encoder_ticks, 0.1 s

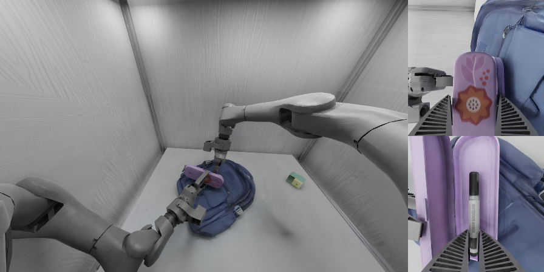R joints 41 -17 -111 -69 54 -60 62, 469 -37 110, -29 17 -94, 90 -29 -33, 15. L joints -8 56 135 -136 21 64 44, 432 15 141, 83 -53 -18, -12 15 -98, 83. Base. Camera 46 26 675, 83 0 -55, -1 -100 0
2519,1855,791,1267,2660,1368,2752,15,1961,2681,3589,502,2292,2772,2553,83,0,0,2048

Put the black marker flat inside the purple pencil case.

2517,1859,792,1274,2660,1372,2751,10,1961,2681,3589,502,2292,2772,2553,77,0,0,2048
